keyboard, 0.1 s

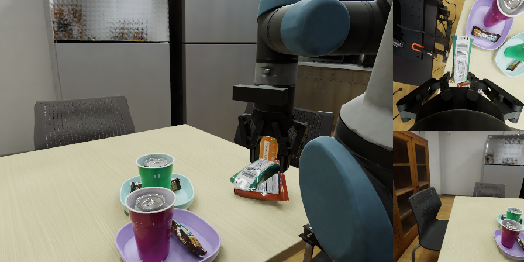R 146 226 548, 0 100 0, -80 0 60, 49. Camera 389, 0 28 96, 100 0 0

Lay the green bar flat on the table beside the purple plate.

> d1 f19 x40
